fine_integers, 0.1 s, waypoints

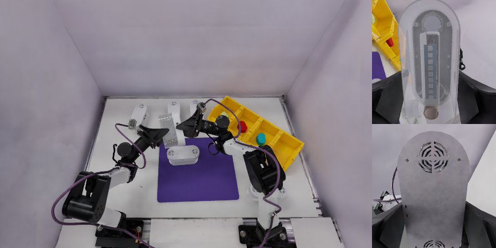R 382 63 238, 16 98 11, 25 6 -97, 70. L 363 122 236, 75 -64 16, -27 -7 96, 62. Camera -83 6 989, 55 3 -84, 4 -100 -1
38168,6328,23840,-14716,-581,-3270,7000,36284,12186,23632,14017,4570,8966,6182

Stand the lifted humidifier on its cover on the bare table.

37868,6341,23923,-14632,-910,-3263,3639,36671,12417,23998,14014,4497,9228,2052
